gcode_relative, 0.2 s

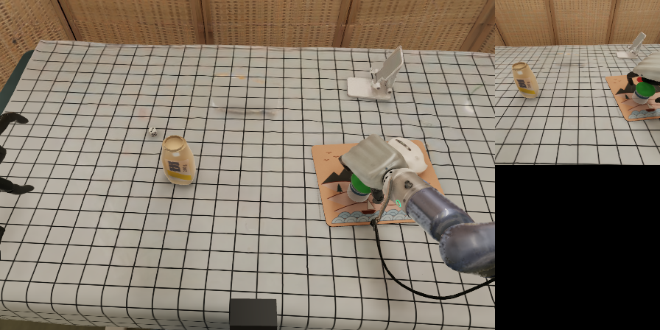R 417 -209 45, 0 0 -100, 84 55 0, 76, tips -19 84 130, -31 147 142, -36 80 97, -44 81 71, -62 81 66. L 363 406 182, 55 -37 -75, 82 11 55, 103, tips 4 68 142, 16 159 145, 22 76 85, 36 79 71, 53 80 66. Camera 8 -1 699, 56 4 -83, 5 -100 -1

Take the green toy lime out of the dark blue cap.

T1 G91 G1 X0.8 Y0.2 Z-2.2 A0.0 B0.0 C0.0 S73.6
